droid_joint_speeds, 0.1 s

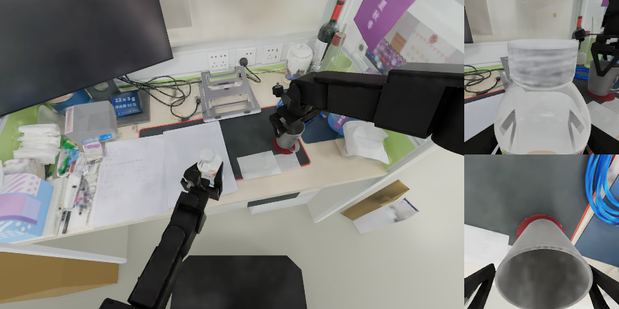R joints -63 22 95 -58 -80 -8 64, 632 -161 94, 0 -1 -100, 52 -86 0, 98. L joints -11 -3 -15 84 -1 -3 18, 496 84 107, 95 -31 1, -31 -95 1, 55. Torso joints 20. Base. Camera 220 24 629, 50 0 -86, 0 -100 0

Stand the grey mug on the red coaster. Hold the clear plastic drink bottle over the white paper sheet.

[0.01, 0.00, -0.01, 0.00, 0.00, -0.02, 0.00, 0.00, 0.00, 0.00, 0.00, 0.00, 0.00, 0.00, 0.00, 0.85, 0.000, 0.000, 0.000, 0.00]
